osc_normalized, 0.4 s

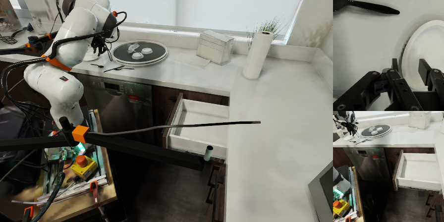R 197 728 59, -34 31 -89, -62 64 46, 35. Camera 157 -695 615, 30 70 -65, 92 -40 0

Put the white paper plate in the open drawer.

[0.003, -0.002, 0.007, -0.001, 0.003, -0.002, 0.22]
